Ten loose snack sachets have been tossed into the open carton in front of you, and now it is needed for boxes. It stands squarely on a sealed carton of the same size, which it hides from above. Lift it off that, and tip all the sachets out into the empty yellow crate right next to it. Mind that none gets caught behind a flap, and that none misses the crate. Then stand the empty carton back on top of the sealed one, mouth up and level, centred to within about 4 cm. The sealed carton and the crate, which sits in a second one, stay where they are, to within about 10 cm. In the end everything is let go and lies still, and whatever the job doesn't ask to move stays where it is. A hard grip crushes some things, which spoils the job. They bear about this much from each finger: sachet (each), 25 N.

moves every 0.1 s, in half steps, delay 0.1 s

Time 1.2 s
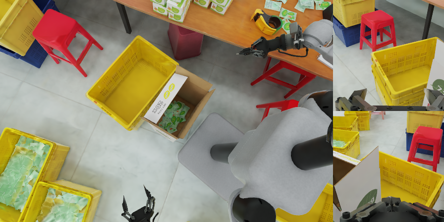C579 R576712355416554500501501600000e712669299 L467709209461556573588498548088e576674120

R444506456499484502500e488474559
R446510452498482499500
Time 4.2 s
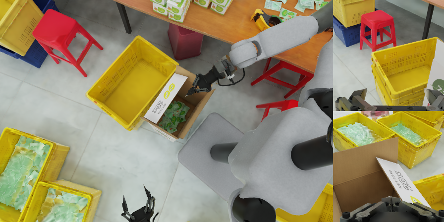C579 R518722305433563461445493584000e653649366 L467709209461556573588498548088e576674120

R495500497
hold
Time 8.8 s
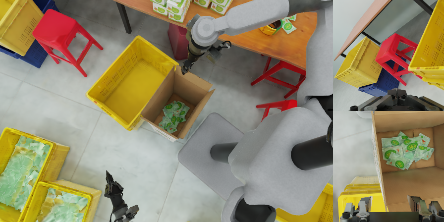C579 R525728346491600497441492420055e617628365 L425751223456528585561579506000e529682127

R510500503504492500500 L491508500498502504500
R508500502504492500500 L493506501498504504500
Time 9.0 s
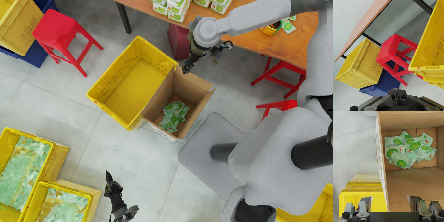C579 R526728346490599498443493418055e619628365 L424752223456528585560580505000e528683128

R509500505505492503500 L493506501
R509502500504494502500 L493504501e502514505
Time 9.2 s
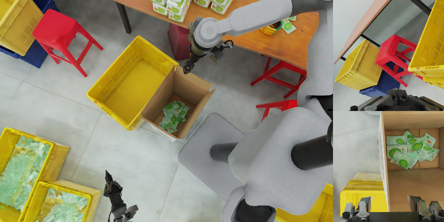C579 R526728347490599500445494416055e619628365 L424753223457528586560580504000e527684128

R504500497 Le504512502
hold
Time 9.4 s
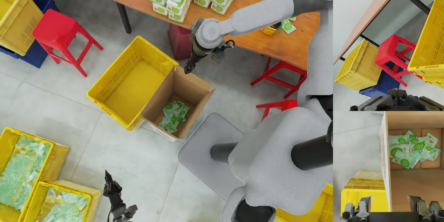C579 R527728348489599501446495416055e620628365 L423753224457528586560580503000e527684129

hold
hold
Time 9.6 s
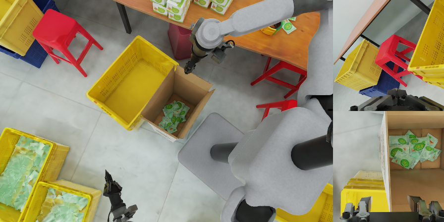C579 R527728347489599501447495416055e620628365 L423753224457528586560580503000e527685129

R501522498496500498500
R501544498496500495500
R503556499495500493500
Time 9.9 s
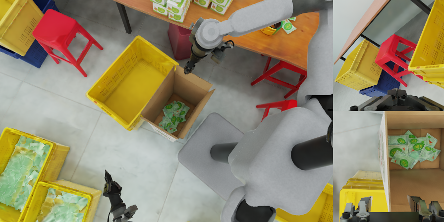C579 R527730347490599500447494416055e619629366 L423753224457528586559580503000e527685129

R503554499495498493500
R501550503496500495492
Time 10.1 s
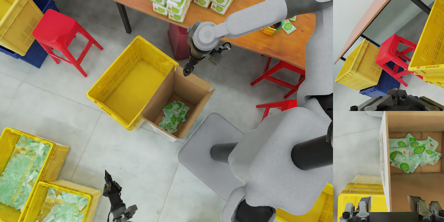C579 R527735347492600498447494415055e617631366 L423753224457528586559580503000e527685129

R504546502497500496492
R503544499496500494486
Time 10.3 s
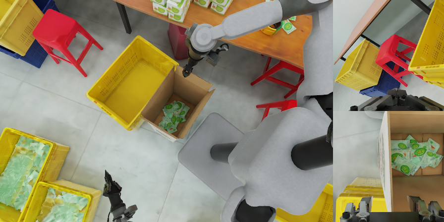C579 R527739347493600497447494415053e616633367 L423753224457528586559580503000e527685129

R502544496495500493490
R502548496495500493485
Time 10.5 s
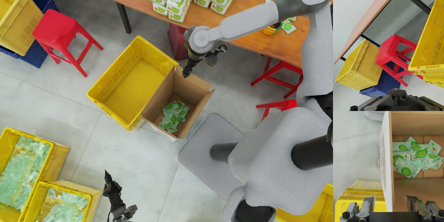C579 R527744347495600496448494415043e614635367 L423753224457528586559580504000e527685129

R504552500496500491490e468508497
R504534500496500494463e478500495
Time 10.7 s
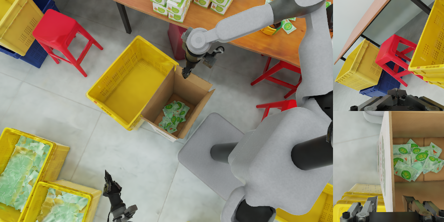C579 R527747346496600494447493415037e612637367 L423753224457528586559580503000e527685129

R503512504499502497468
R501502503500500500480
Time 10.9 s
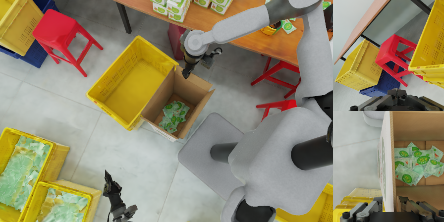C579 R527751346499600493447493415012e609637366 L423753224457528586559580503000e527685129

hold
hold
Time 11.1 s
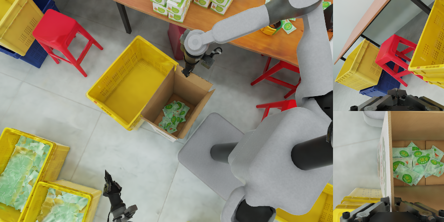C579 R527751346499600493447493415003e609637366 L423753224457528586559580503000e527685129

hold
R497492492497502501498
R490480484
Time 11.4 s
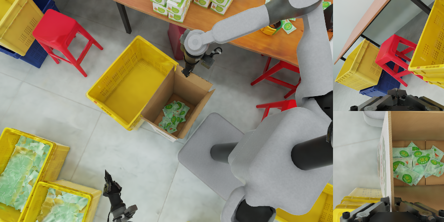C579 R527751346499600493448493415003e609637366 L423753224457528586559580503000e527685129

R482466475495500504498
R477460470495498506498
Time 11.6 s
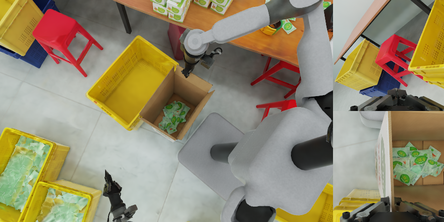C579 R526749344499600491447492416003e609636366 L423753224457528586559580503000e527685129

R475458465493500505498
R475460462493500505498
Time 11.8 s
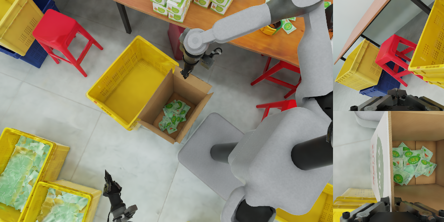C579 R525746342497599490447490416003e609635366 L423753224457528586559580503000e527685129

R471462460492498507498
R472466459490498506498
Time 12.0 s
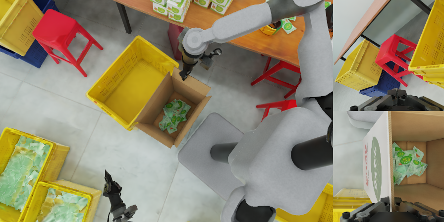C579 R522743338496599487447486416003e608633365 L423753224457528586559580503000e527685129

R469468455489498508498
R469470455489500508498
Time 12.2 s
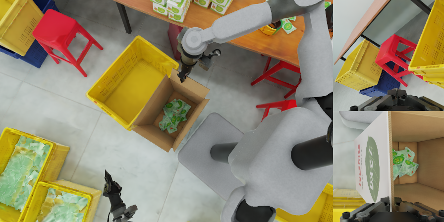C579 R519739333493598483448482417003e607632365 L423753224457528586559580503000e527685129

R470474453488500510498
R468474452488498510498
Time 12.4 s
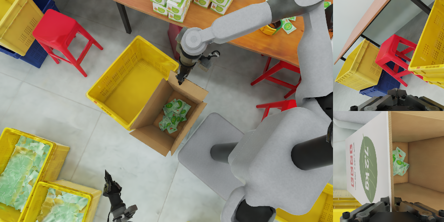C579 R517737330491598480448478417003e607632365 L423753224457528586559580503000e527685129

R468476452486500509498
R468478452486500509498
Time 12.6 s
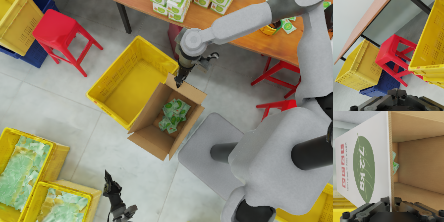C579 R513734324487596475450472418003e606632364 L423753224457528586559580503000e527685129

R468478452486500509498
R468478452486500509498
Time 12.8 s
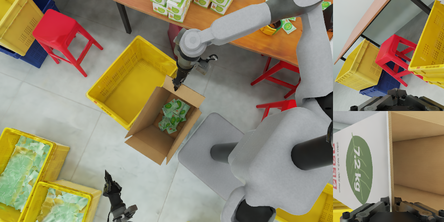C579 R510732319484594471450467420003e605633364 L423753224457528586559580503000e527685129

R470476453486500509498
R469474455486500509498
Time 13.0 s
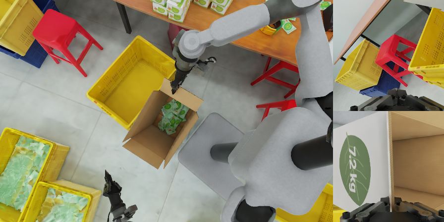C579 R507731314482592466451462421003e604634364 L423753224457528586559580503000e527685129

R467470454486500509498
R467468454484500510498
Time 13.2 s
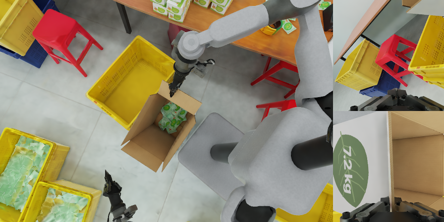C579 R504729310479590462452457423003e603634364 L423753224457528586559580503000e527685129

R467464454484500510498
R467462454484500510498
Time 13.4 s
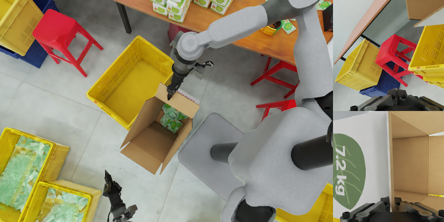C579 R501726305477588458454452426003e602635364 L423753224457528586559580503000e527685129

R465454450483502511498
R466450453483502511498
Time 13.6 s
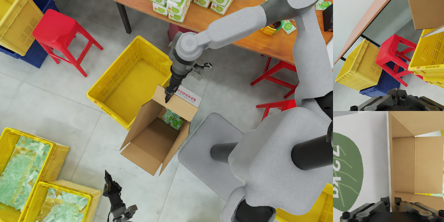C579 R498723301474585453455447428003e602636364 L423753224457528586559580503000e527685129

R468446457485502512498
R471446460486502511498
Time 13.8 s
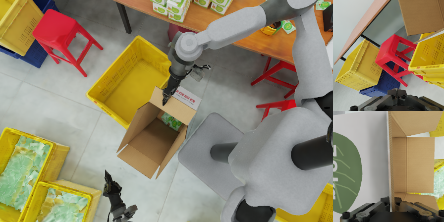C579 R495719297470581449456441432003e601636364 L423753224457528586559580503000e527685129

R478452468486500509498
R483458476489500508498e501512503
